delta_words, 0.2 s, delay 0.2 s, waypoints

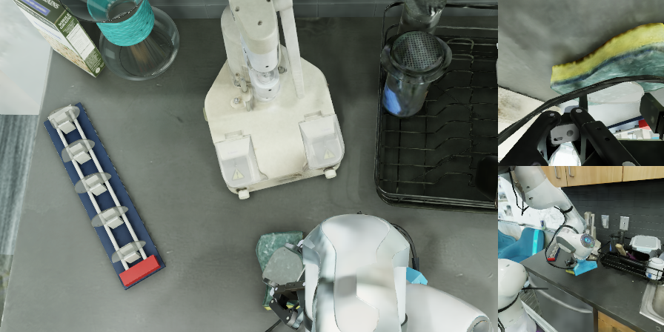R -38 847 122, -57 74 35, -53 0 -85, 57. Camera 888, -10 95 31, 99 10 0

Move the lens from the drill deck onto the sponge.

R near 1 tipaway 0 open 25
